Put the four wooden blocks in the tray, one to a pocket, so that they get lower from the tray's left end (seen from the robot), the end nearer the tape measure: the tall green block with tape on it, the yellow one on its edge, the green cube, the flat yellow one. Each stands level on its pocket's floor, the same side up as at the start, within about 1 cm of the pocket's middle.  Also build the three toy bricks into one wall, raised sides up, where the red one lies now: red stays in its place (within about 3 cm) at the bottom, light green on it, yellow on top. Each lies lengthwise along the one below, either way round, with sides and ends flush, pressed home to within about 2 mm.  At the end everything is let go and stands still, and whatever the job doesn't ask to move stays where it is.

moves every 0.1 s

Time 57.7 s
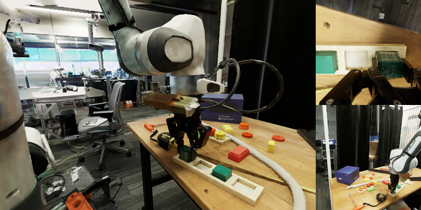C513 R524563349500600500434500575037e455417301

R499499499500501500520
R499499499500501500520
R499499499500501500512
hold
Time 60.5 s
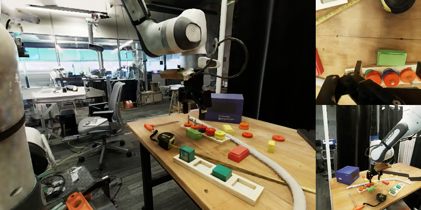C513 R537549386501600500453500588082e463421315

R509529525499504502500
R508526520499503501500
R507524516
R506522514
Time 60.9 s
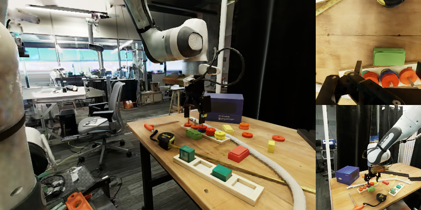C513 R538554390499600499456501590081e467424320

R505521512
R505520512
R504518511
R503518511
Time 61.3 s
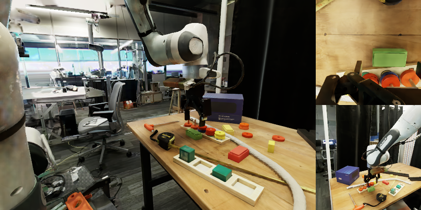C513 R539557390499600499456501590082e468425322

R503518510
R503516510
R503514509
R503512509
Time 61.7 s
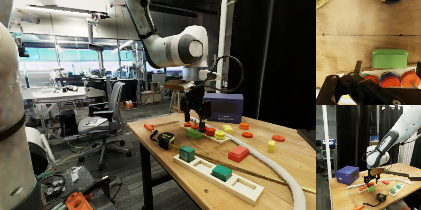C513 R539559391499600499456501590082e469426323

R502511509
R502510509
R502510509
R502510508
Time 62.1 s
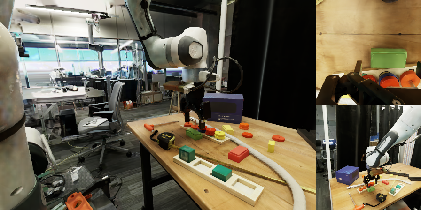C513 R539560392500600499456501590081e470426324

R502508505
R502504503
hold
hold
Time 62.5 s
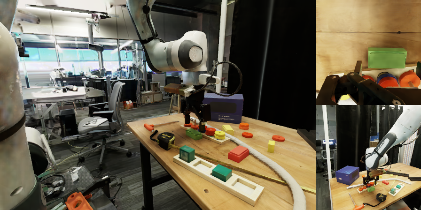C513 R539562393500600499456501590081e471427326

R500497499
R499498498
R498498498
R498499498
R498499498
R498499498
R498499498
R498499498
R497503497
R495507496
R496512496
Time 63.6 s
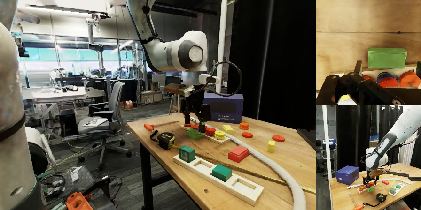C513 R539562393500600499456501590081e471427326

R497515497
R499518499
R500520500
R501518501
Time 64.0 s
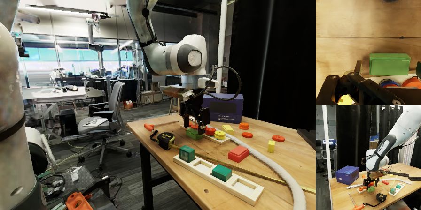C513 R538565392499600499456501590081e471428326

R501515502
R502511502
R502508502
R502506502
